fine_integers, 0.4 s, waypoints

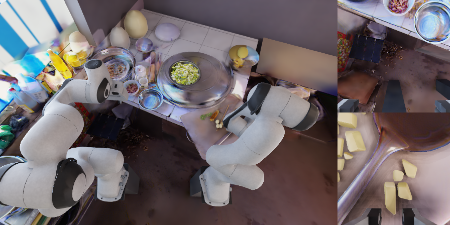R 286 -496 32, 0 0 -100, -20 -98 0, 22. L 329 304 321, 0 1 -100, -3 -100 -1, 78. Camera -176 -14 1142, 48 0 -88, 4 -100 2
28611,-49610,3229,-31244,3223,-1,2166,32913,30426,32100,-31358,499,40,7800

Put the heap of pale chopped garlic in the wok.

29017,-49580,2633,-31242,3225,13,2227,32915,30423,32102,-31358,501,38,7800
